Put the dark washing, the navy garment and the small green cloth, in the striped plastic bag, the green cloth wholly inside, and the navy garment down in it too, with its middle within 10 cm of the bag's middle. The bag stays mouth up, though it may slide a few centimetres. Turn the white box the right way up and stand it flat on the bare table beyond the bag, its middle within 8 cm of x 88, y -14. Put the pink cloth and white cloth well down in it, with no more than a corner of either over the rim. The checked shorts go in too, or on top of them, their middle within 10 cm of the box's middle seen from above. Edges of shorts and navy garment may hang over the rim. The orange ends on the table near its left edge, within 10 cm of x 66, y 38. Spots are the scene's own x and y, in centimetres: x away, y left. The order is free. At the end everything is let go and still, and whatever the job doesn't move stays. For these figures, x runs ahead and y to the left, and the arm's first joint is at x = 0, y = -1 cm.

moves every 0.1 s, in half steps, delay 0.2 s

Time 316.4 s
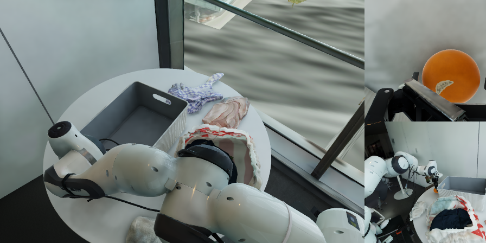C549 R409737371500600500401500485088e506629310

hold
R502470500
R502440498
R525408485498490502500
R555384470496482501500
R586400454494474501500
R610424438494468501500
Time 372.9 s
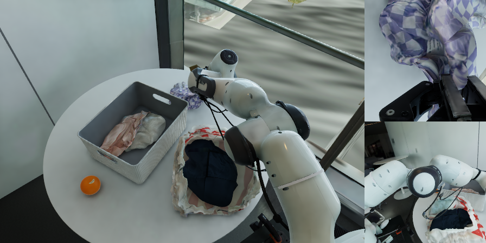C549 R525718499481586547470450581017e553634355

R485352468495494495490
R474356463495494495490
R462362455495494495490
R453364450495496495490
R446368446495494495490
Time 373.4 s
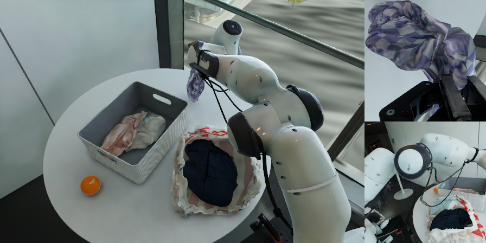C549 R522692496480587545466451580017e552619351

R444370444495494495490
R436378440496494493490
R432384437496494493490
R430408437496492493490
R431430441497492495490
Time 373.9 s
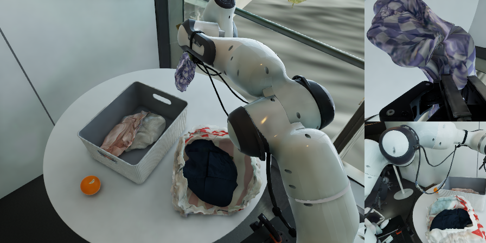C549 R509668487478588542461453579017e549606343

R436446446497494495490
R462466465499498494490
R460476465499496494490
R453482461499496494490
R441484453499494494490
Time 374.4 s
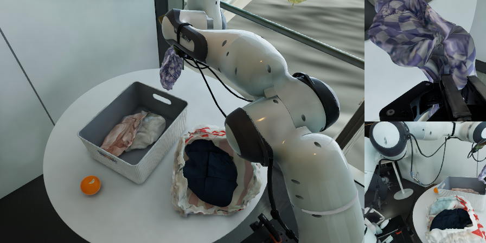C549 R494656476476589539455455577016e546599335

R453484463499496494490
R449484460499496496490
R448486458499496496490
R439486451499494496490
R453486463499496496490
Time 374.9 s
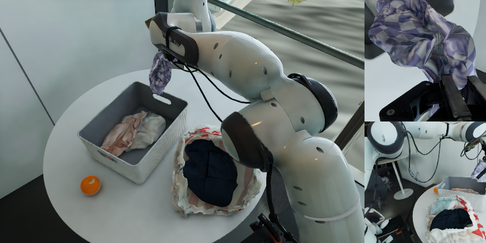C549 R484656468476590536451456576016e544597332

R447486462501494496490
R444486458501494496490
R435488454499494496490
R450486463
R445486462499496496490
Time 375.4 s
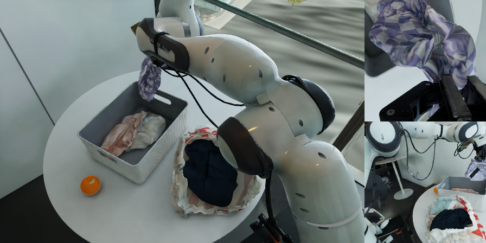C549 R473656460475591534447458573016e541595328

R443486461499494496490
R433486455499492496490
R448486466
R444486465502496498490
R441486463502496498490
